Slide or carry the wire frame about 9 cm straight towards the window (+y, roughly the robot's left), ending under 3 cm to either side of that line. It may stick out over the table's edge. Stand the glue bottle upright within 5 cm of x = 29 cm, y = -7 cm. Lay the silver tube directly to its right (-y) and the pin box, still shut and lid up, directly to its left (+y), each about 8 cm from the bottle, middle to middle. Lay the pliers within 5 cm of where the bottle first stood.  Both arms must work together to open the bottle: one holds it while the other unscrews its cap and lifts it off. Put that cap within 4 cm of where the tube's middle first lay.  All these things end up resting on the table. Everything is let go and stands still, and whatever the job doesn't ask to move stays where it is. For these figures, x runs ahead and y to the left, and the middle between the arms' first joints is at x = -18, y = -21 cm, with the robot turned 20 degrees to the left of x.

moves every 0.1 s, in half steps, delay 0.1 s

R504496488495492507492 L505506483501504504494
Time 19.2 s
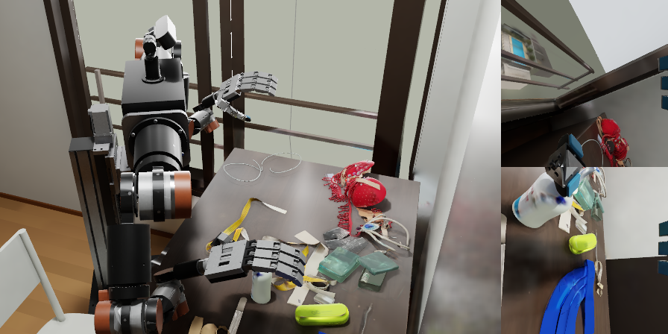C534 R514783541555583509437534570142e441763482 L506782782577563511563423509144e432790752

R506490475490482515492 L510512463500506510494
R509484457484472526485 L513520439502510516495e466504473
R512480445479462533483 L518528422503514523494e456504471
R514480449477458529482 L518536410504518529492
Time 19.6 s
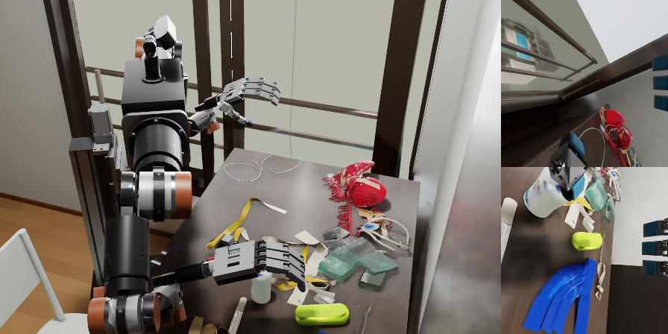C534 R516781535539592511421527554113e443743470 L509785772570571507571429504132e428790748

R514486460478460525480 L519536404506518529491
R512496490484462514480 L515538403505520531491e479498477
R510504514491464503479 L510540404505522535491e477500490
R503504545496462499483 L503538403506524539490
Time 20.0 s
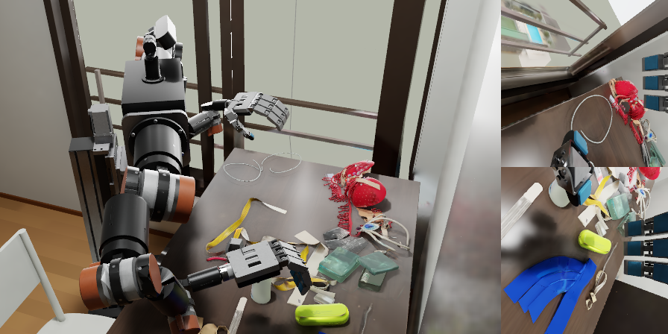C534 R518779531521597509405519523069e446710463 L513794751551586501586450490112e425790742

R496504568496460497484 L497534402506526541489
R488498579498460500500 L493530410506524537484
R481490584495458503500 L488526417507522533485e497502518
R484488568493468503500 L489518438504518527500e492506529
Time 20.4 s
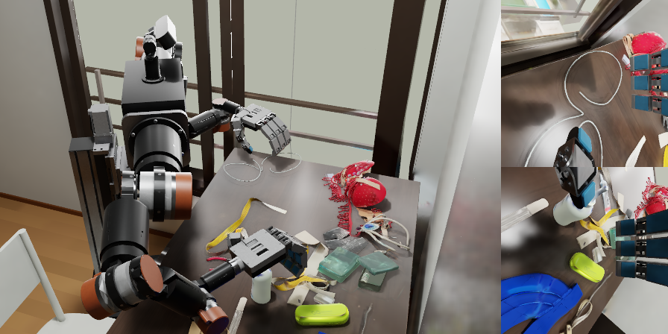C534 R515780547516598513402517491049e446712463 L511802730521598498594479472084e426789740

R490490551496478499500 L489512456503514519500
R496494528500488500500 L495504477503506509500
R503496505 L499500496e497502508
Le497502510
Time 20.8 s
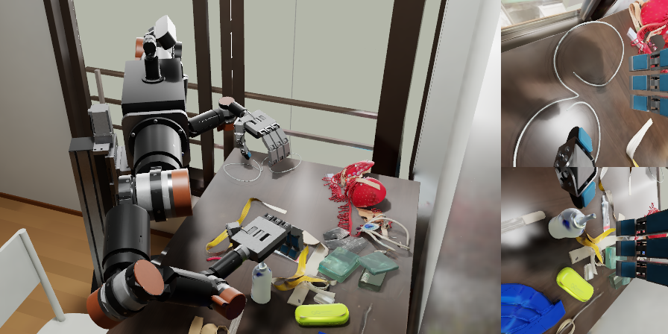C534 R513779556513598512404515477050e445715463 L510804722509600499593491464082e425789743

hold
hold
hold
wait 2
R498520500 L502506500507498497490
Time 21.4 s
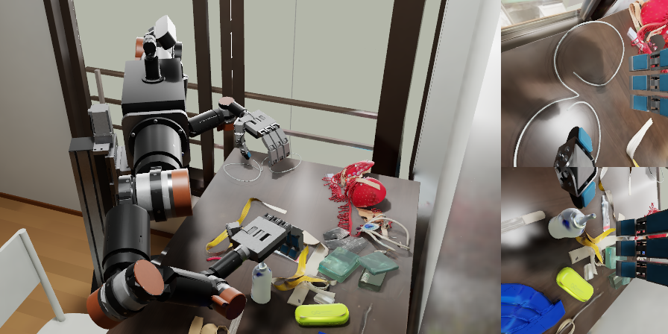C534 R513779556513598512404516477050e445716463 L509804722509600499593491464082e424789744

R496540501 L504512501513494496490
R495552503 L502520500519492495477
R498560502 L502528502524490491479e450506509
R502542502498500500487 L500538500517492494494e451508519
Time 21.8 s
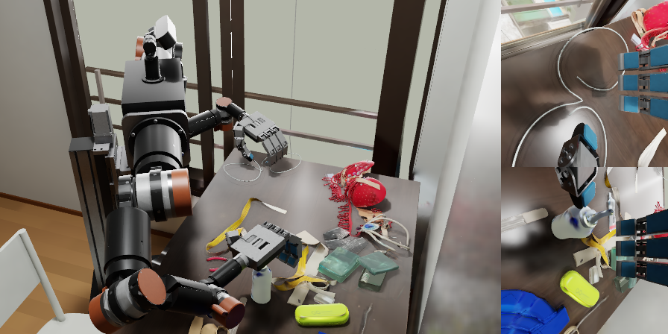C534 R513788556513598512404516477050e446723463 L511808722513598512594491468049e421789741

R504524503498500500487 L496548497510496498492
R504510501500500500486 L503542496504498499488
R504502501500500500488 L507534495500500500491e493504519
R502500500500500500490 L511524496500500502485e498504526
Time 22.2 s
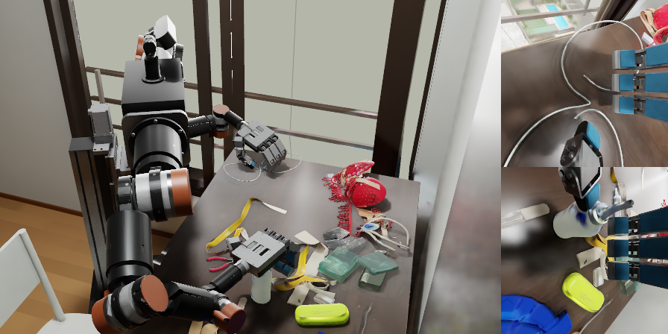C534 R513793557513598512404515477023e446728464 L511817722515597519595491471032e414790743

R500500500500500500489 L513516496500502502484
R500492500 L513512496500500500486
R502484500 L511512496500500500484
R504466503 L507508497e499502518
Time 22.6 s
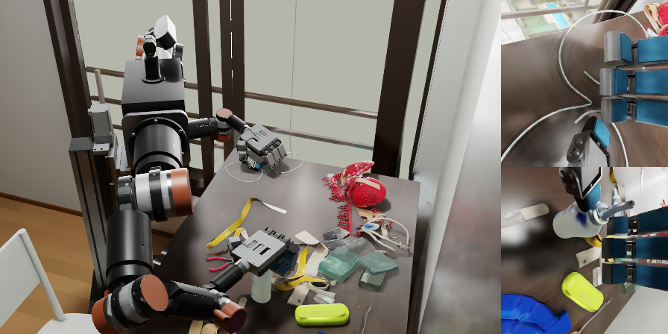C534 R513792557513598511404515477014e446727464 L514821721514597519595492470000e415791746

R504452503e489470494 L504504499e495504521
R502458500e488474496 L500498502
R502468500 L501490506
R502482500 L503488509
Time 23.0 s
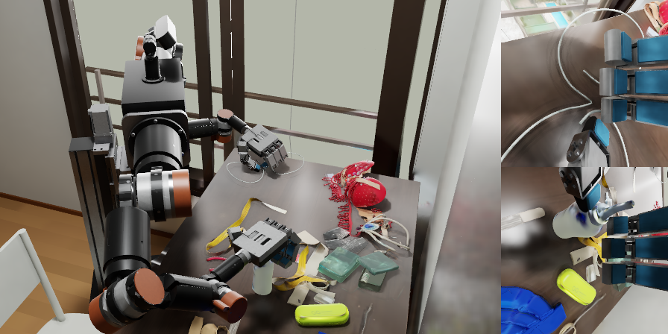C534 R514783557513598511404515477014e445722463 L515821721514597519595492470000e415791749

R500496500 L501486506
L501492504
hold
hold
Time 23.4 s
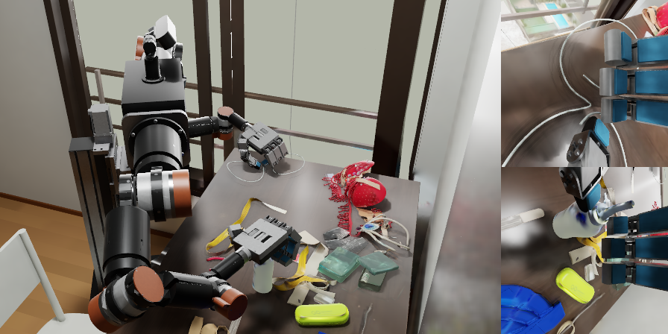C534 R514782557513598511404515477014e445720463 L515819723514597519595492470000e415791749

hold
L500500500500486500514
L502500500498472500512
L500506498496456501517
L500510498495444503511e429472420
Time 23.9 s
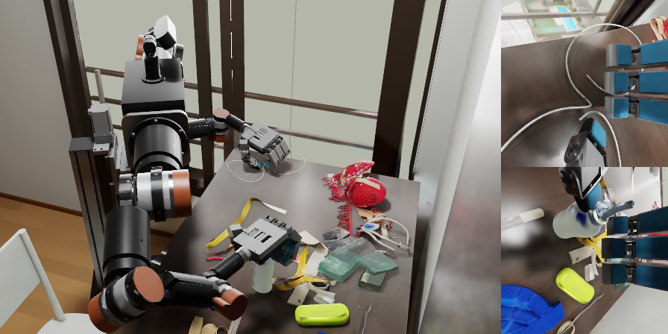C534 R514782557513598511404515477014e445720463 L516819723512597520599491486013e410789742

L498512498495458503505e446478457
L501516496498474502500
L505514497498488502490
L505510497498498502490e497512532
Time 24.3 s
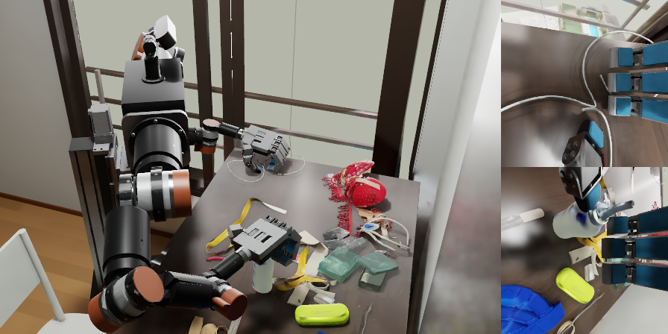C534 R514782557513598511404515477014e445720463 L517822723504598521599493514016e401785731

L508504503500500500488e495516548
L504502499500502500490
L504502501
Le496510538
